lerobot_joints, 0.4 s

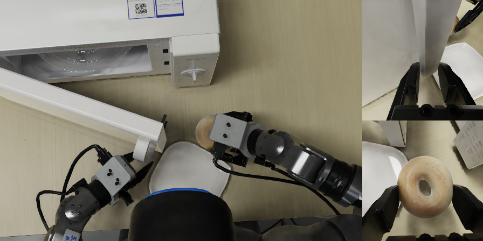R joints -30 -66 37 -39 45 45 15, 215 -76 72, 28 57 -77, 93 -35 8, 63. L joints 25 42 3 -54 -20 31 -28, 171 73 97, 54 -71 -45, -80 -60 -1, 24. Camera 99 7 959, 16 -1 -99, -6 -100 0
{"right_j1.pos": -29.7, "right_j2.pos": -65.6, "right_j3.pos": 37.1, "right_j4.pos": -38.8, "right_j5.pos": 44.7, "right_j6.pos": 44.5, "right_j7.pos": 15.3, "right_grip.pos": 78, "left_j1.pos": 25.4, "left_j2.pos": 42.5, "left_j3.pos": 2.5, "left_j4.pos": -54.3, "left_j5.pos": -20.3, "left_j6.pos": 31.4, "left_j7.pos": -28.2, "left_grip.pos": 29}

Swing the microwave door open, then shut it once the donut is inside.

{"right_j1.pos": -29.7, "right_j2.pos": -65.6, "right_j3.pos": 37.1, "right_j4.pos": -38.8, "right_j5.pos": 44.7, "right_j6.pos": 44.5, "right_j7.pos": 15.3, "right_grip.pos": 54, "left_j1.pos": 46.7, "left_j2.pos": 46.2, "left_j3.pos": 22.2, "left_j4.pos": -34.8, "left_j5.pos": -25.0, "left_j6.pos": -7.4, "left_j7.pos": -59.3, "left_grip.pos": 0}
